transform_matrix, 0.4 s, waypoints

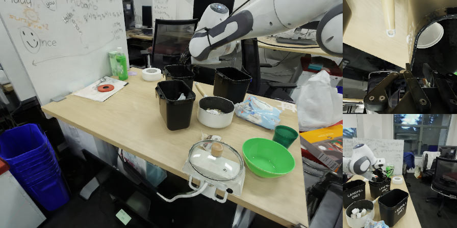R 898 -129 180, 55 -19 -81, 41 91 6, 32. Camera 262 527 484, 63 -54 -56, -64 -77 2
matrix: -0.727 0.409 0.552 0.898 0.368 0.910 -0.190 -0.129 -0.580 0.064 -0.812 0.180; gripper: 0.032

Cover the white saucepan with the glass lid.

matrix: -0.687 0.582 0.436 0.796 0.553 0.807 -0.206 -0.086 -0.472 0.099 -0.876 0.206; gripper: 0.037
